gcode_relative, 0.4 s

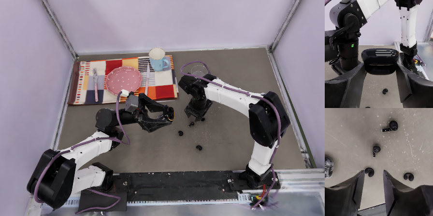R 268 -78 82, 17 -6 -98, -60 -80 -5, 34. L 173 38 288, 0 -97 25, -100 0 1, 54. Camera -179 29 951, 50 3 -87, -1 -100 -5

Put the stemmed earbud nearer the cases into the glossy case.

T1 G91 G1 X3.5 Y-3.8 Z-10.0 A-1.9 B-0.5 C-4.5 S33.7
T2 G91 G1 X0.0 Y0.0 Z0.0 A0.0 B0.0 C0.0 S12.9
